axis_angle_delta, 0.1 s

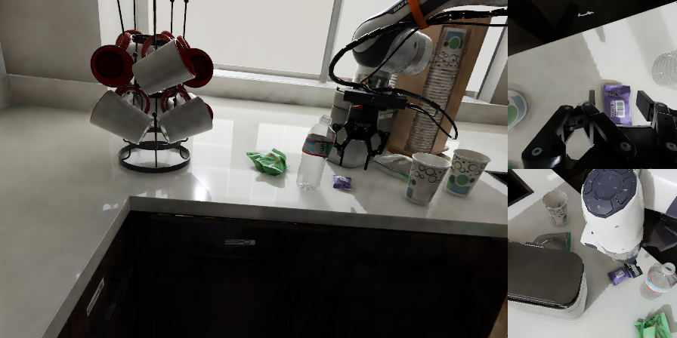R 494 -105 71, -16 25 -96, 88 48 -2, 58. Camera 150 646 385, 61 -67 -41, -70 -70 11

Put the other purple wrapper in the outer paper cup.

position: 1.4 -0.4 -0.5; rotation: 0.69 -0.04 0.72 3.8; gripper: 5.8
